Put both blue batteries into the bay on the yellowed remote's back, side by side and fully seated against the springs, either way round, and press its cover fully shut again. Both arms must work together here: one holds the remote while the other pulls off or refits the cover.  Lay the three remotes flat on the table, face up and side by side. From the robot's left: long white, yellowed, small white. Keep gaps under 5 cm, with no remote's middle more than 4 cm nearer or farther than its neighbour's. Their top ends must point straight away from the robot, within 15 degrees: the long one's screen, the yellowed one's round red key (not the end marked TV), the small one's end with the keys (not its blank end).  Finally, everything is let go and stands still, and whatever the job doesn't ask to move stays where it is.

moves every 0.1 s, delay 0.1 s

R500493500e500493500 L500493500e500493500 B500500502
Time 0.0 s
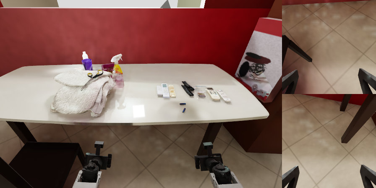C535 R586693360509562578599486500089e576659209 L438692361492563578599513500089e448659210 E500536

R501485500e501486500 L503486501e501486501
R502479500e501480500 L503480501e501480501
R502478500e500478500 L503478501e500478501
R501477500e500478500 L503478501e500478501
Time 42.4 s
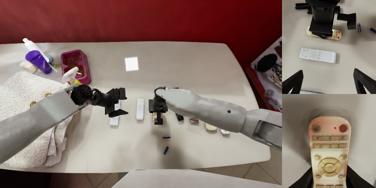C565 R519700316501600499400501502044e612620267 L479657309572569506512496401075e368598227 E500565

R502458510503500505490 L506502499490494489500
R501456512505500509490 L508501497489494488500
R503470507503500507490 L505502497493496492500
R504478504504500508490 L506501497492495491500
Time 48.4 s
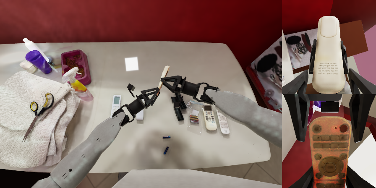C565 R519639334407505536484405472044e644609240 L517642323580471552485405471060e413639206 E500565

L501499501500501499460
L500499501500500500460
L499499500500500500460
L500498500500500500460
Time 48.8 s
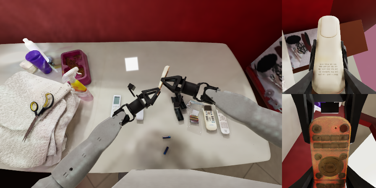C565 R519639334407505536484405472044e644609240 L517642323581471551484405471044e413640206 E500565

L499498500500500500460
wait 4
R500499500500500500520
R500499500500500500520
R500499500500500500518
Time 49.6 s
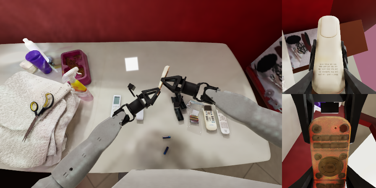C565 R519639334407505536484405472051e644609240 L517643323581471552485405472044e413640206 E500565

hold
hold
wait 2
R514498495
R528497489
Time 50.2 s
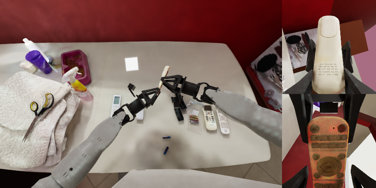C565 R519639334407505536484405472062e645608239 L517643323581472552485405472044e413640206 E500565

R535498486
R538502487497502498500 L498504504504502503490
R537502488495502498500 L496509507508503507490
R533501489496501499500 L495510511508503509490
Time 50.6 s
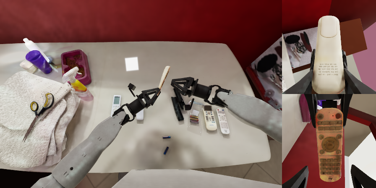C565 R532638330407506537483405474062e652600234 L518643323582471549485406469044e413639208 E500565

R527502500491504498488 L492510514510504510490
R521504509484507496488 L492511516512506512490
R513503512483507496494 L492513519513506514490
R510502512484506497500 L492511519513506513490
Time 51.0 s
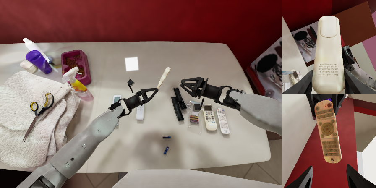C565 R542640332411517543478403492049e657593231 L515649327589478539497410456044e410638217 E500565

R509503513484507497500 L492511518513506513490
R509500515484507497500 L492512519513505513490
R510501516484507497500 L492512519513505512490
R512501517485507496500 L492511519513505512490
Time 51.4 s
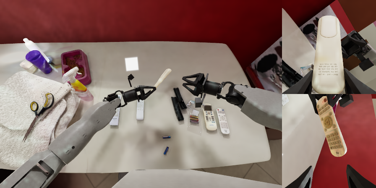C565 R546643336417532545474406519049e657592232 L513655333595488527507419441044e407634228 E500565

R510501517485507496500 L492511519513506513490
R508501517484507497500 L491511520514506513490
R506501517484507497500 L491510521514505512490e501492524
R505502517484507497500 L492510521514505512490e502492522
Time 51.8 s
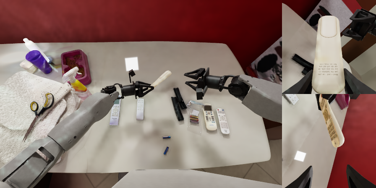C565 R550645341423548542471415544049e657592236 L511662338598502517514433427044e406631238 E500565

R501505516485508497500e489511513 L494512517513505512490
R498508516485508497500e486514515 L494511518513505512490
R489512512484507498489 L495509518513506512490
R485514512483507497489 L496508519513506512490
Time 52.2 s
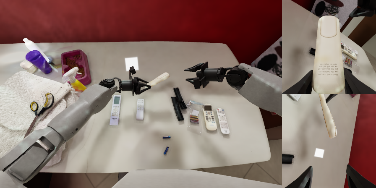C565 R551647347430560539473427563049e653595240 L508668343598515512518448417044e406628245 E500565

R480513515483507497494 L495508521514505512490
R477513516484507498500 L496508520514506511490
R473515516485507498500 L496509518513506511490
R471518514484507497500 L496510519513506512490
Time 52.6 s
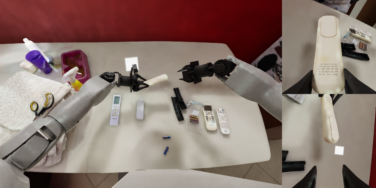C565 R544656352438574527477450584037e643603251 L505674350594533507517470406044e406624254 E500565

R469518513483507497500 L495510520513506512490
R469515515484507498500 L496509521514505511490
R470515516484507497500 L496511520514505511490
R470516515484507497500 L496514518513506511490
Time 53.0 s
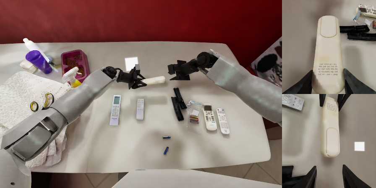C565 R534665356445582514484474595037e629610263 L502681356588548505512489401044e408621261 E500565

R471519514485507497500 L497520515510505509490
R472523512486507498500 L499524514508503506490
R480517509490505498500 L501519509505501503490
R489519504495502499500 L503516503
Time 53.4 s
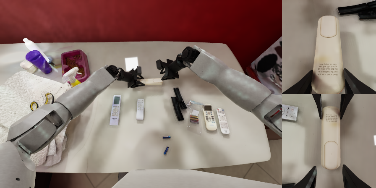C565 R524674361450586501493495600037e615613272 L500690361581558507506503400044e411620266 E500565

R497520502 L503513501
R501522501 L502514500
R501519500499501500500 L501512500
R500517498 L501510499
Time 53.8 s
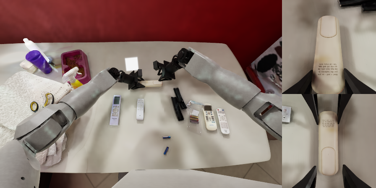C565 R522680363450587500495497600037e610615274 L500696361581558507506504400044e415621266 E500565

R497514497 L502509499
R498511497 L502507499e508505498
R499508499499500499500 L503505500
R500507499e494504498 L504505498
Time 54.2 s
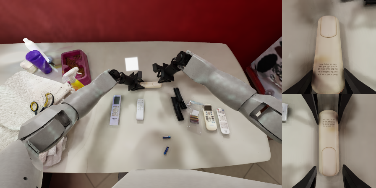C565 R522685362450587499495498600037e608617274 L500699361581558507506504400044e417623266 E500565

R500506499e495504497 L502506499
R498507497 L501507499
R500507498 L500508500
R501505499 L500507499
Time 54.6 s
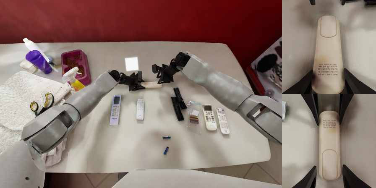C565 R521687362450587498495499600037e606618274 L501700361582557508506505400044e418623266 E500565

R501502499 L499505499
L499504498
L499504498
L498504498
L498504498
L499503499
L499502499
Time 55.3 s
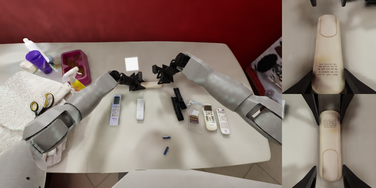C565 R522688362451587498495499600037e606618274 L501701361582556508506505400044e419624266 E500565

L499502499
L499502499
L499502499
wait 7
R501504501 L499501499
R501508501
R501508500 L499502499
R499507499
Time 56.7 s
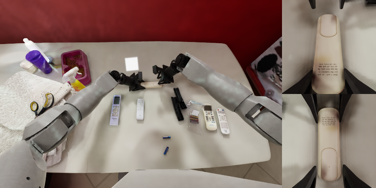C565 R522690362451587499495499600037e605618274 L501701361582557508506505400044e419624266 E500565

R499507499500499501500
R500507500
R501506500
R500505500
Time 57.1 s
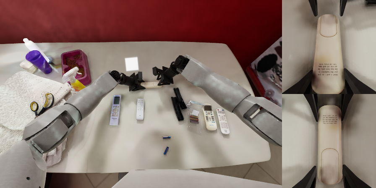C565 R522693362450587498495499600037e604619273 L501701361582557508506505400044e419624266 E500565

R499505500
R499503500
hold
hold
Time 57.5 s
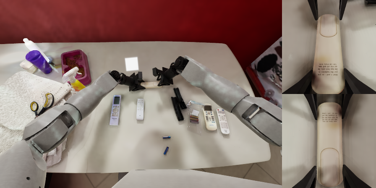C565 R522695362450587498495499600037e603620273 L501701361582557508506505400044e419624266 E500565

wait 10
R500501500
R500504500
R500506500
R500507500
R499504499
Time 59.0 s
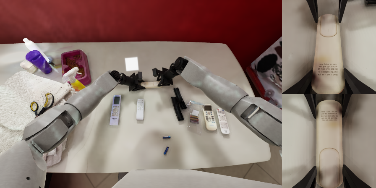C565 R522696363450587498495499600037e603620273 L501701361582557508506505400044e419624266 E500565

hold
R500499500500500500494
R500499500500500500494
hold
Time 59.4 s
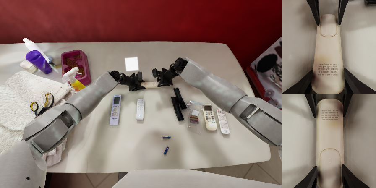C565 R522697362450587498495499600033e602620273 L501701361582557508506505400044e419624266 E500565

hold
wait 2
R500499500500500500487
R500499500500500500487
R500500500500500500489
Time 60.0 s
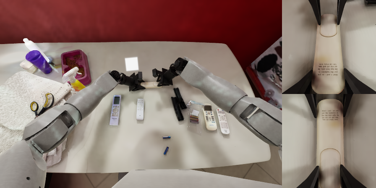C565 R522697363450586498495499600029e602620273 L501701361582557508506505400044e419624266 E500565

R500501499500500500491
R500500499500500500491
R500500500500500500491
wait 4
R502494501
R504488503
R504487503
R503486503
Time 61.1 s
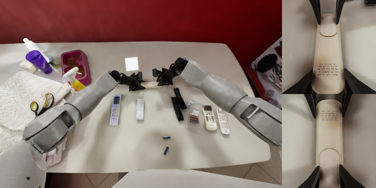C565 R522697363450586499494498600028e603620273 L501701361582557508506505400044e419624266 E500565

R503482501
R503477501
R502482503
R502489504
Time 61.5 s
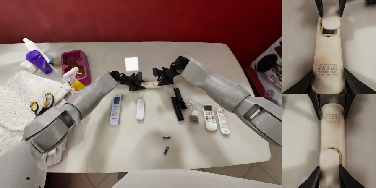C565 R523693361450587497494500600028e605619273 L501701361582557508506505400044e419624266 E500565

R501493503
R501494502
R501494502
R501495502
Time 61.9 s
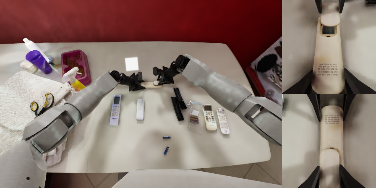C565 R523692362450587497494499600028e605619273 L501701361582557508506505400044e419624266 E500565

R501496502
R501497502
R501498501
hold
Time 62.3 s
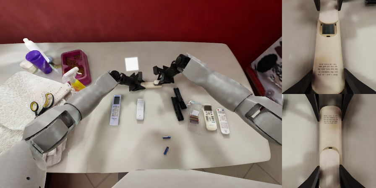C565 R523691362450587497494499600028e606618273 L501701361582557508506505400044e419624266 E500565

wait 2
R498487488499500499490
R496474477
R494484468500499498490
R495501465500500497490
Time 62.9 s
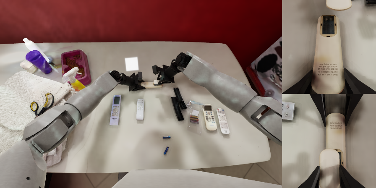C565 R521683358451587498494499600028e609618272 L501701361582557508506505400044e419624266 E500565

R495515459498500497490
R494518454497499497490
R493513458499499497490
R493509463500500497490
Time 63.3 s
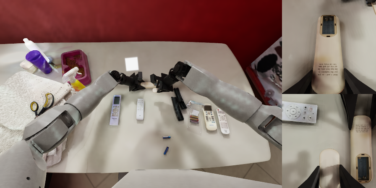C565 R519686343454589496495502600028e614620265 L501701361582557508506505400044e419624266 E500565

R494509464499500497490
R494510462499500497490
R494511462
R494513463499500498490
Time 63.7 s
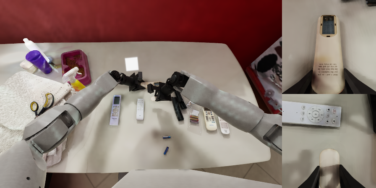C565 R517689330458590496496502600028e617622259 L501701361582557508506505400044e419624266 E500565

R496514469499500497490
R496512475
R496507484
R498510490
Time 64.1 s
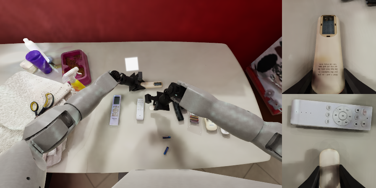C565 R515693319460591495496503600028e619624254 L501701361582557508506505400044e419624266 E500565

R499512496
R498512497500500499490e492507494
R497511497e492507495
R494510494
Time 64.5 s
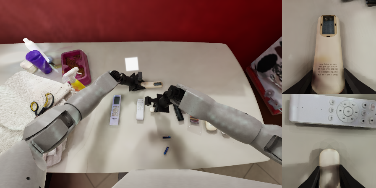C565 R515697319461592496496503600028e618625252 L501701361582557508506505400044e419624266 E500565

R496507496
R498507497
R499508497
R498507497
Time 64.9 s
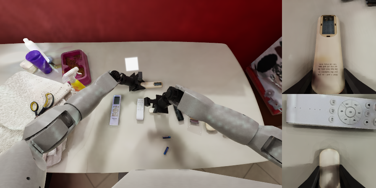C565 R515699318461592496497503600028e616627251 L501701361582557508506505400044e419624266 E500565

R498505497
R498503497
R498501498
R498501498
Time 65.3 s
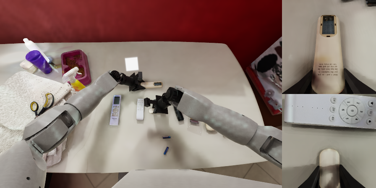C565 R514700318461592496496503600028e616627251 L501701361582557508506505400044e419624266 E500565

R498502498
R499501498
R499500498
hold
hold
